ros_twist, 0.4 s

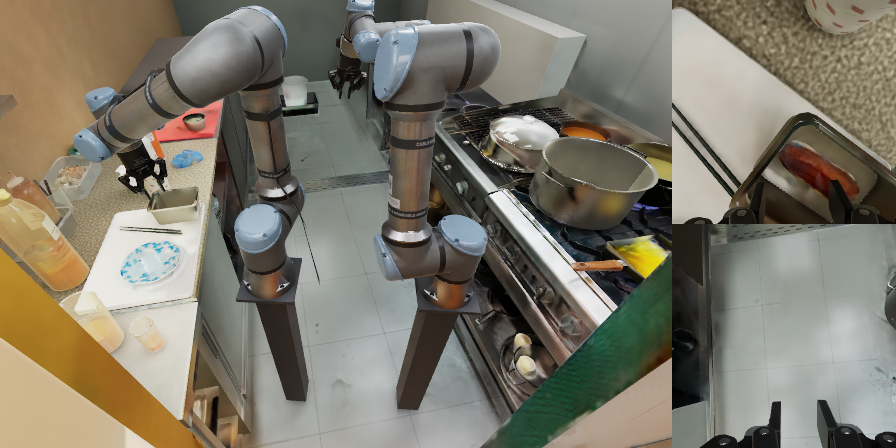R 602 67 306, 28 16 -95, 18 -98 -12, 28. L 218 652 141, 1 -6 -100, 79 -61 5, 47. Camera -593 0 800, 72 7 -69, 7 -100 -2

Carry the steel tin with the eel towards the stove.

right_twist: {linear: {x: 0.000, y: 0.000, z: 0.000}, angular: {x: 0.00, y: 0.00, z: 0.00}}
right_gripper: {position: 0.028}
left_twist: {linear: {x: -0.010, y: 0.032, z: -0.001}, angular: {x: -0.04, y: -0.09, z: -0.75}}
left_gripper: {position: 0.047}
